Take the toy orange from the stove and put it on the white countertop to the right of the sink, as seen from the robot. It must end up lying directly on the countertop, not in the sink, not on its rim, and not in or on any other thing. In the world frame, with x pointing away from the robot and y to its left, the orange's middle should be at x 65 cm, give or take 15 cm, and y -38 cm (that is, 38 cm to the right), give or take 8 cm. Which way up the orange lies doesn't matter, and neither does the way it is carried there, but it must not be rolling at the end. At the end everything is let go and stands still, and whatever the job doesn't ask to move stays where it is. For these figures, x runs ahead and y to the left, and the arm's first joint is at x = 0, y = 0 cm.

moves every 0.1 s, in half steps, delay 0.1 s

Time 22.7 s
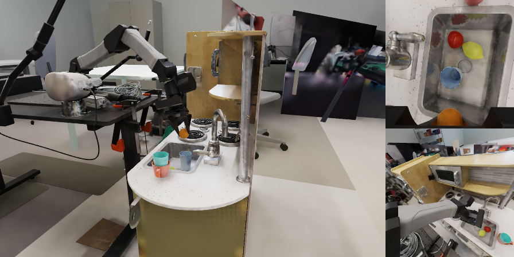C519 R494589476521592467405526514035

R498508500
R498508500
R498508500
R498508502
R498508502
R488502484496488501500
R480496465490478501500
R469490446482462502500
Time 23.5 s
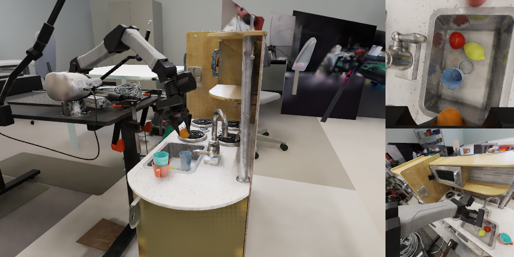C519 R495589475523591466404527510035

R453482426478452501500
R451462409474446499500
R464438401471440492500
R480422399468436486500
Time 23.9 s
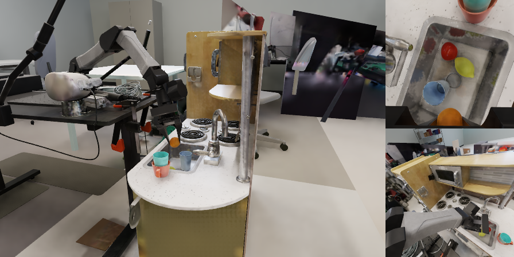C519 R482595465524590464403521488035

R488420406466432484500
R485428411466430486500
R478440417465428490500
R472448418467430492500
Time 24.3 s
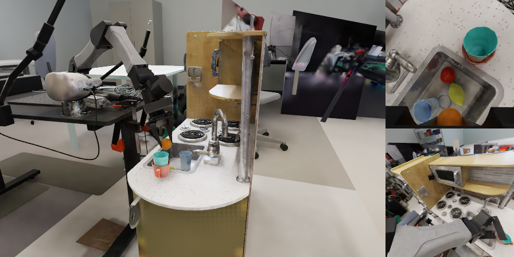C519 R477590450539584461411522459035

R468450417467430494500
R470452418467430492500
R470456418467430492500
R472464418467428492500
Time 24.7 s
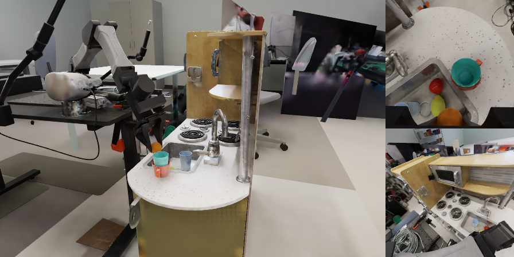C519 R469588437550578464428516433035

R476472416467428494500
R478494421469432494500
R470518432474436499500
R472544452488452502500
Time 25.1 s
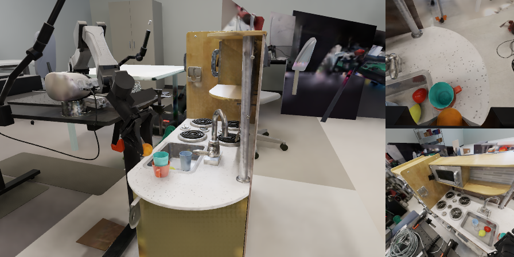C519 R466583419564568466450503413035

R476556465498466504500
R492558485505478505500
R502554500508484503500
R504548515510488503500
